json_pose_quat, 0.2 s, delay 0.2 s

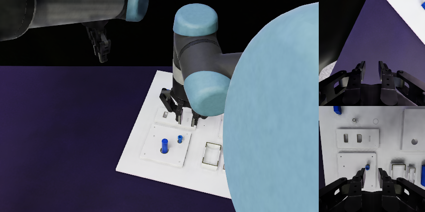R 395 -73 107, 7 -1 -100, -27 -96 -1, 25. L 620 158 128, 0 0 -100, -87 -49 0, 26. Camera -115 -3 713, 67 0 -74, -1 -100 0
{"right": {"position": [0.395, -0.073, 0.107], "rotation": [0.001, 0.990, -0.136, 0.036], "gripper": 0.025}, "left": {"position": [0.620, 0.158, 0.128], "rotation": [0.001, -0.863, 0.506, 0.000], "gripper": 0.026}}

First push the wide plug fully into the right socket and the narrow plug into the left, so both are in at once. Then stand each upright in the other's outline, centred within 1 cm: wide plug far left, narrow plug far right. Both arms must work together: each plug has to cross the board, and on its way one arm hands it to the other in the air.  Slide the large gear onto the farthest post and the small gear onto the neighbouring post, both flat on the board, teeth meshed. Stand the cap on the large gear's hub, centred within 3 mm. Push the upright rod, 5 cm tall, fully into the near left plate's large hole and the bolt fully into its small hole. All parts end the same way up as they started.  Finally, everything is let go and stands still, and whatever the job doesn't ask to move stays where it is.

{"right": {"position": [0.382, -0.105, 0.206], "rotation": [0.017, 0.983, -0.134, 0.123]}}
